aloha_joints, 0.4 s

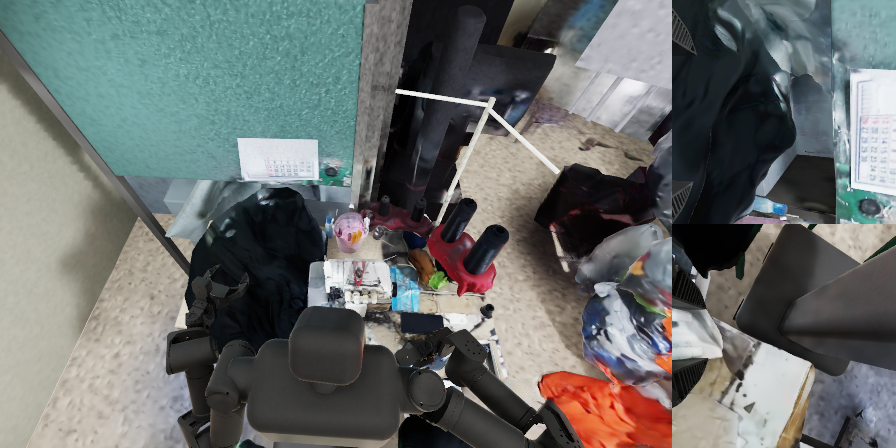R joints 81 -61 -49 -155 12 8 74, 123 -247 14, -16 31 -94, 89 46 0, 40. L joints 23 10 49 -159 28 61 -35, 373 343 188, 94 -24 -26, -25 -97 0, 94. Camera -129 -23 1232, 56 2 -83, 6 -100 1
[0.407, 0.166, 0.855, -2.780, 0.495, 1.066, -0.612, 1.00, 1.411, -1.067, -0.862, -2.713, 0.218, 0.139, 1.293, 0.42]

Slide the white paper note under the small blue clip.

[0.407, 0.166, 0.855, -2.780, 0.495, 1.066, -0.612, 1.00, 1.412, -1.064, -0.866, -2.716, 0.217, 0.139, 1.297, 0.61]
